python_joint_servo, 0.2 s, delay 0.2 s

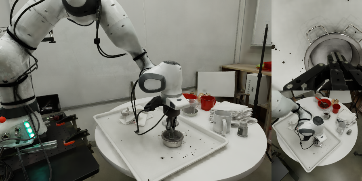R joints -16 48 -13 -106 21 152 16, 543 -298 41, 0 1 -100, 86 51 1, 4. Camera 47 -792 485, 51 81 -29, 83 -56 -7
arm.servo_j([-0.273, 0.844, -0.219, -1.846, 0.373, 2.658, 0.286])
arm.gripper.move(0.004)

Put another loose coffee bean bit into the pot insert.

arm.servo_j([-0.266, 0.835, -0.229, -1.853, 0.359, 2.651, 0.288])
arm.gripper.move(0.000)
